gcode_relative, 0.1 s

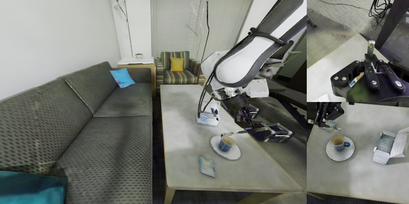R 467 30 206, -53 -44 -73, -61 79 -3, 14. Camera 266 471 521, 83 -13 -54, -17 -99 -2

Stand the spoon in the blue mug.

G91 G1 X0.3 Y-3.9 Z-2.1 A-0.9 B1.6 C0.8 S0.5
